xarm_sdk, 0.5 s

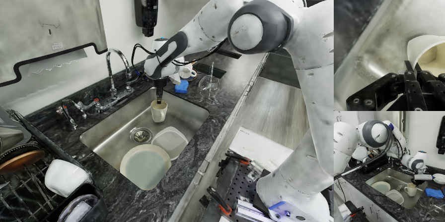R 655 -141 -31, -1 1 -100, -61 79 1, 6. Camera 214 455 542, 41 -64 -66, -81 -59 7
arm.set_servo_cartesian([655.1, -140.7, -31.2, 179.3, 0.1, -142.6])
arm.set_gripper_position(55)

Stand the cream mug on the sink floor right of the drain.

arm.set_servo_cartesian([656.1, -141.1, -48.9, 179.0, -0.1, -143.5])
arm.set_gripper_position(2)
